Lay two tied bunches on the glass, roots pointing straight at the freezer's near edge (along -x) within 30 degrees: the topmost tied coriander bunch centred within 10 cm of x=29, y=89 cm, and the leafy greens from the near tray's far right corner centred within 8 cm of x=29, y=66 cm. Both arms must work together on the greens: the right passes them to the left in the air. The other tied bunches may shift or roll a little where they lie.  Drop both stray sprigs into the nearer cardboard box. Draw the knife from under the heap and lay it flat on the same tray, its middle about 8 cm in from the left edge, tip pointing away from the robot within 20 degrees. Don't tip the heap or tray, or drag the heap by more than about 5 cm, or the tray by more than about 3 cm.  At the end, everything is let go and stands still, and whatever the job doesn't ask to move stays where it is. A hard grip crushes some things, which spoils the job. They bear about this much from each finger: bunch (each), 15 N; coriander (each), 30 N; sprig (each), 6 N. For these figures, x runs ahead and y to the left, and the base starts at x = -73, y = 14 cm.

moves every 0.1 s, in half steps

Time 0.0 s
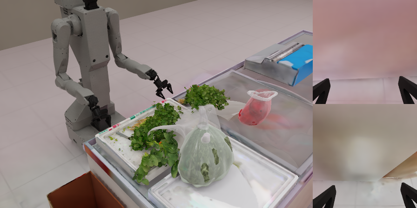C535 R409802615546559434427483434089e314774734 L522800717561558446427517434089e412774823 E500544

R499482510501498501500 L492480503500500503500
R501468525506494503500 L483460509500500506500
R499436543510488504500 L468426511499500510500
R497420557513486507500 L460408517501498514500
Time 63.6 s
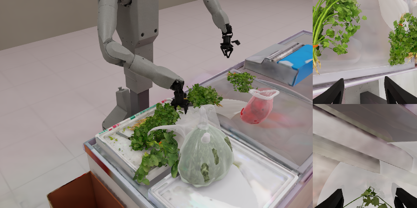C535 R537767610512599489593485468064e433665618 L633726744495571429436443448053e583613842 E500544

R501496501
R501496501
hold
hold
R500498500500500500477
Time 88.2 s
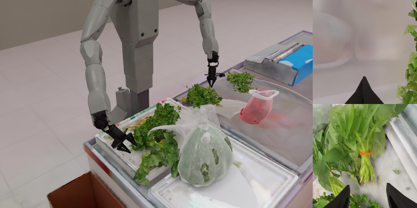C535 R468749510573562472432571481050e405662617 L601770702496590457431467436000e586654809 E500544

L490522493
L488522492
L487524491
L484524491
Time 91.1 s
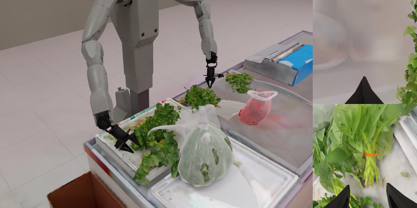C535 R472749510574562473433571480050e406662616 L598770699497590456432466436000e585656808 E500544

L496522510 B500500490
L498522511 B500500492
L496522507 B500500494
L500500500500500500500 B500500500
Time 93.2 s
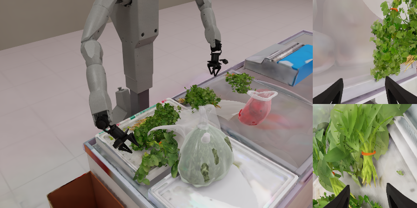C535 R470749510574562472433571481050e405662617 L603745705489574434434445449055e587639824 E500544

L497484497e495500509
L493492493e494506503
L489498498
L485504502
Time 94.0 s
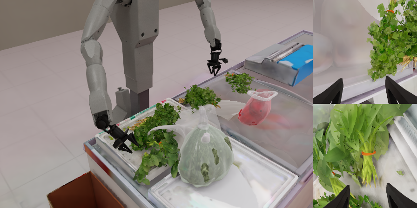C535 R470749510574562472433571481050e406662617 L603744705488573433434444450055e586639825 E500544

hold
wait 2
R513508495
R524518489
R542528481500502500500
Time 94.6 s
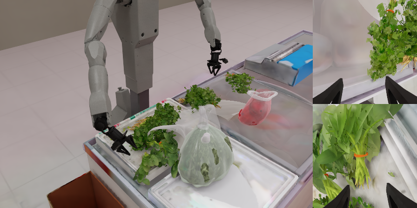C535 R468753509572563472431570481050e413664616 L602743704488573433434443450055e586639826 E500544

R566526482
R566526482e563544490
R553534484e539550493 L509510505
R540532483 L509508505
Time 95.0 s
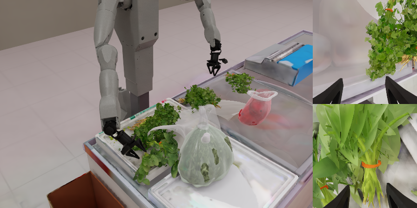C535 R480758508573563473432571481050e427669615 L602744704488573433434444450055e587643828 E500544

R526526478e511548494
R526522481e505546494 L497496497
R525528488 L499496499
R514526497500502500495 L500494500
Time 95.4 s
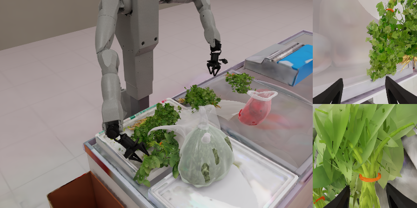C535 R484760504573563472432571481049e429675614 L602744704487573433434443451055e587647830 E500544

R507518498500502500495 L501494501
R507506504500500497493e513508504 L497494500
R494504497500502500493e523502502 L497490500
R507498501501500499493 L499490499
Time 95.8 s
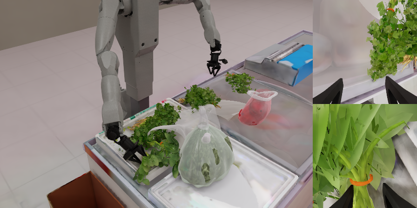C535 R483763503572563471431570482038e428677614 L602744704487573433434443450055e587647831 E500544

R511496502500500497493 L500492500
R504498501500500500493e500500500 L503496500
R497500500500500500493
R492504500500500500493
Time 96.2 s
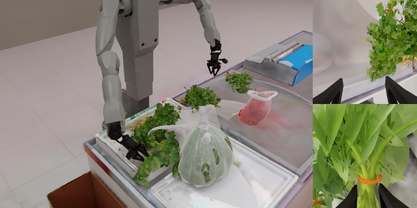C535 R485762504574561471433572482028e429677614 L602744704488573433434443451055e587647831 E500544

R493502499500502500493
R503498500500500503493e491498498
R500500500500500503493
R499500501500500497493
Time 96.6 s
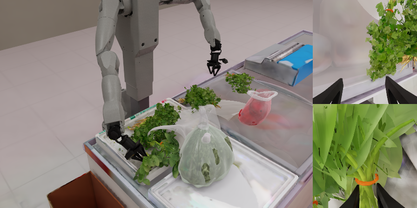C535 R484762504573562471432571482023e429677614 L602744704487573433434443451055e587647831 E500544

R500500500500500497493
R503500500501500501507e494498497
R503498500e486498498
R497496497e480498498
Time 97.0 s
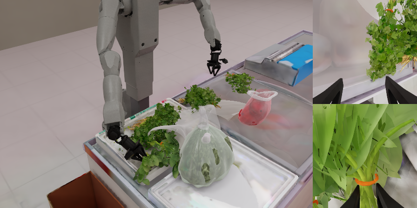C535 R484762504573562471433572482022e431677614 L602744704487573433434443451055e587647830 E500544

R497494497e483500498
R494492495e487500499
R496496499
R494500500
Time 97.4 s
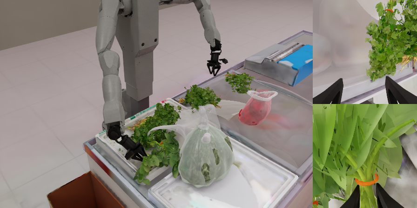C535 R484762504572563471432571482022e428677614 L602744704487573433434443451055e587647830 E500544

R493480499498500496500
R493458499500498494500e402498497
R492430503500496489500e374490496
R479410499499498486500e377482495
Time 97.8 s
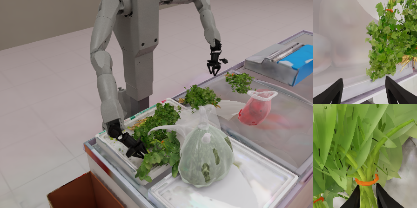C535 R485758506574562473433572482022e417676613 L602744704487573433434443451055e587647830 E500544

R476412494498498487500e399476494
R481418488498498487500
R490450488498500493500
R497478494
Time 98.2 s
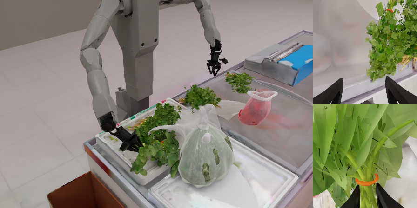C535 R481745503577558473437575481022e404672612 L602744704487573433434443451055e587647830 E500544

R506494503
R504496501
R504494498
R503492497
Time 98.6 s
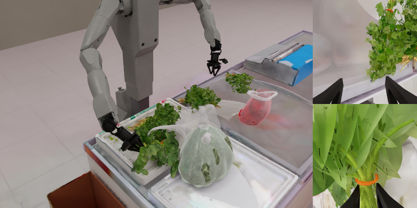C535 R482746505577558474437575481022e404673613 L602744704487573433434443451055e587647830 E500544

R501494499
R500492497
R500494497
R500496497
R501496499
hold
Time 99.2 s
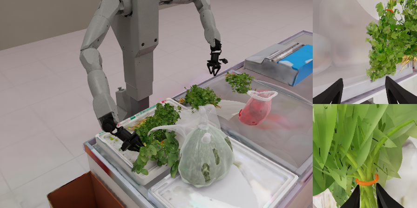C535 R482746504578557474438576481022e403673613 L602744704487573433434443451055e587647830 E500544

hold
hold
R500478506498498496500 L504486498496504504500
R500458511498496490500 L507474495490508507500
R501426523496492483500 L524454492482512511500
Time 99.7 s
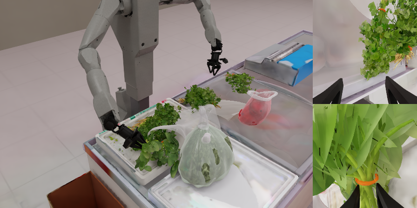C535 R485740507581553476443579479022e400672613 L601740702480568430435437457055e587647830 E500544

R490408526495492482500 L535440491477516514500
R490396534494490480500 L544434494475518515500
R495402544494488480500 L544434494475518515500
R513422566494484483500e428458507 L538436491475518515500
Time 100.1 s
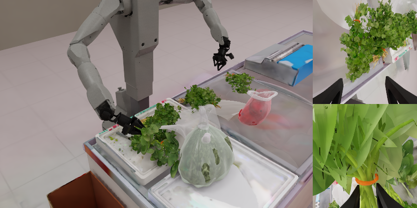C535 R486720513590539479457586472022e385666614 L608727702463551422440423478055e588646829 E500544

R527436582495482485500e438462508 L534436490475518518500
R535458583497484489500 L523450483478518515500
R533470571497488489500 L516462482482516511500
R533482568497488492500 L511468483483516509500
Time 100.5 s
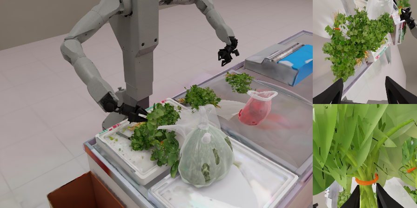C535 R493711528594531488467588466022e377661615 L612717700449535421447415497055e590648825 E500544

R517494546500492497500 L505480488490510505500
R520494546501492496500 L507484487489510503500
R525492550500492494500 L502480486485514505500
R532492565497490494500 L505480480483518506500
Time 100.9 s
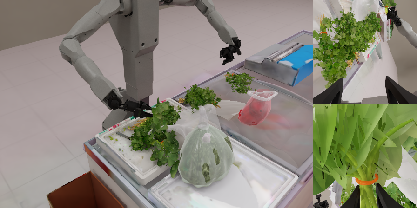C535 R498709537596527493472589464022e375661616 L614713698441525423451413510055e591651821 E500544

R525496550498492496500 L501488482492512503500
R523502551498492496500 L496492480490512502500
R528504555498492496500 L489494482487516502500
R537502569498490496500 L494496480485520502500
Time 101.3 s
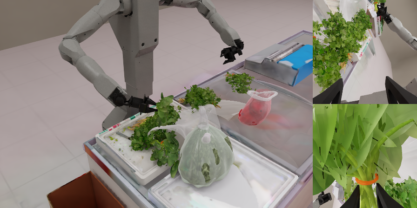C535 R504708547597524497477589461022e374661617 L613711696433517428455414522055e592655815 E500544

R526502554500490497500 L492498479490514502500
R526502551500492497500e500516508 L489498476490512499500
R531502558498492496500e502518510 L486500479487516499500
R538504573498488493500 L489502479486520501500
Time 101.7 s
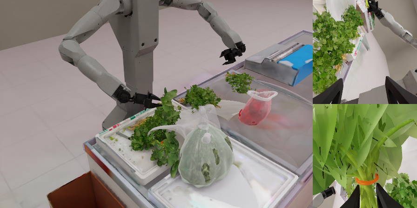C535 R509706555598520502482589459022e374663618 L612710693425511434458416533055e593659808 E500544

R529510560500490497500 L494502480492512500500
R529506554500492497500 L489500479494508500500
R532504560498492496500 L490498488494508500500
R540500569497490494500 L494500492493510499500
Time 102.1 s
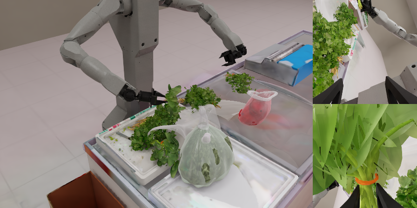C535 R515707567598518507487589457022e375665619 L610710690421507439461417540055e594662802 E500544

R528500550500492497500 L497502494496506499500
R531502555501492496500 L497502494
R535504559498490496500 L494500497
R543504572498490496500
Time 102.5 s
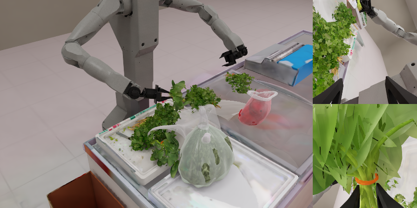C535 R522706576598515512492589455022e376667619 L610710689420506440462418542055e594662801 E500544

R532502554500492497500
R532502554500492497500
R534504558498492496500
R542502566497492494500
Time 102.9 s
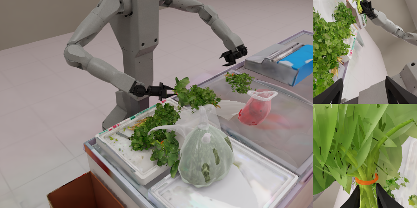C535 R528707586598513517496589455022e379671620 L610710689420506440462418542055e594662801 E500544

R532498554498492496500
R533502555500492497500
R536502558498492496500
R545500566498492496500
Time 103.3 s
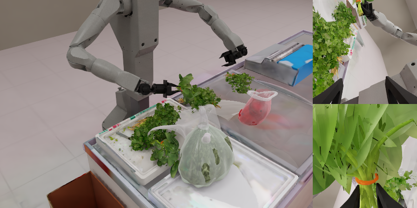C535 R534707595597511521500589454022e383674620 L610710689420506440462418542055e594662801 E500544

R536494549500494494500
R538494554500494494500
R541498556498492496500e527512497
R548498566497492494500e532514497
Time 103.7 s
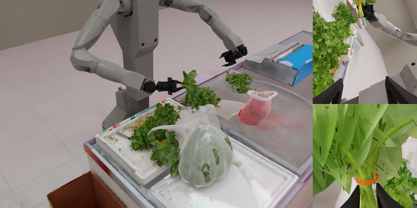C535 R542707605597508524504589454022e387678621 L610710689420506440462418542055e594662801 E500544

R537490545497494494500 Le506488497
R538492551498494496500 Le507488495
R540496554498494496500 L504492498
R549496564497492494500 L506490497
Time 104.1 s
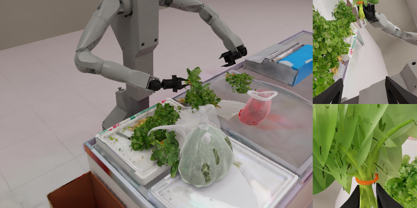C535 R549707614596506528508588453022e392681621 L609710688420507441462418542055e595661800 E500544

R538496551498494496500
R539494549498494496500 L500504503
R542500555498494496500
R549502562498494496500
